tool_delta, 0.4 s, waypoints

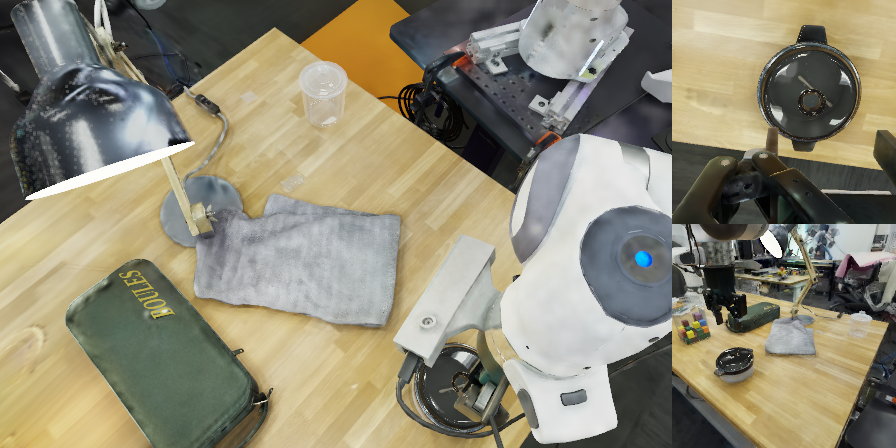R 178 600 103, 0 100 0, 58 0 82, 71. Camera 786, 0 89 45, 100 0 0

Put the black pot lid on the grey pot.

done
